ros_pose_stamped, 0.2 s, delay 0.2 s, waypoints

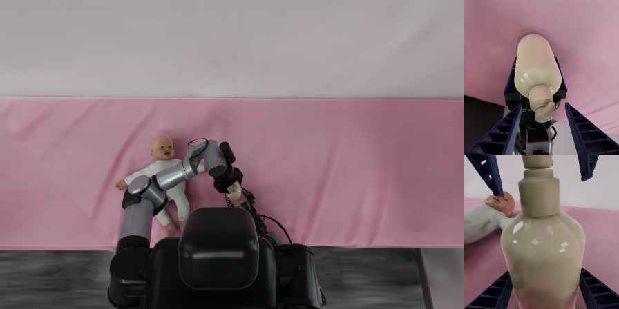R 311 -59 65, 85 51 -10, 52 -86 0, 73. L 306 -62 165, -15 -24 -96, 57 -81 12, 59. Camera 79 -49 1236, 34 -1 -94, -1 -100 0
right_pose: {position: {x: 0.3106, y: -0.0586, z: 0.0654}, orientation: {x: -0.713, y: -0.198, z: -0.648, w: 0.180}}
right_gripper: {position: 0.0733}
left_pose: {position: {x: 0.3057, y: -0.0621, z: 0.1653}, orientation: {x: 0.945, y: 0.291, z: -0.110, w: 0.095}}
left_gripper: {position: 0.0589}

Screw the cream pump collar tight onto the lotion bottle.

right_pose: {position: {x: 0.3104, y: -0.0586, z: 0.0650}, orientation: {x: -0.714, y: -0.199, z: -0.648, w: 0.178}}
right_gripper: {position: 0.0330}
left_pose: {position: {x: 0.3057, y: -0.0621, z: 0.1573}, orientation: {x: 0.985, y: 0.175, z: -0.001, w: 0.001}}
left_gripper: {position: 0.0596}
